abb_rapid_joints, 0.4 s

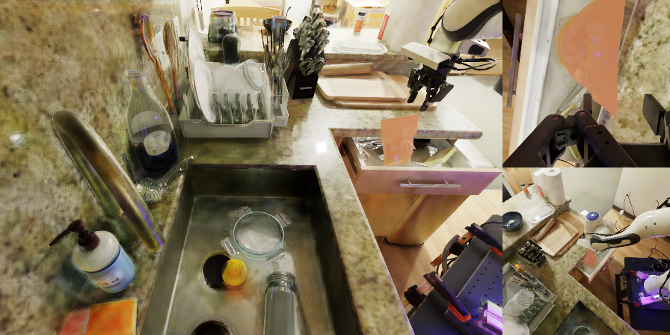R joints -32 14 6 -118 -1 131 86, 526 -255 116, 0 0 -100, 92 -38 0, 54. Camera 267 618 494, 58 -44 -68, -59 -81 2
MoveAbsJ [-31.6,13.7,5.9,-117.6,-1.3,130.7,86.2], vmax, fine, tool0;
g_MoveTo 53.6;

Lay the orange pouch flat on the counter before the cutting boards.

MoveAbsJ [-31.2,14.7,6.0,-118.4,-1.5,132.6,87.3], vmax, fine, tool0;
g_MoveTo 75.2;
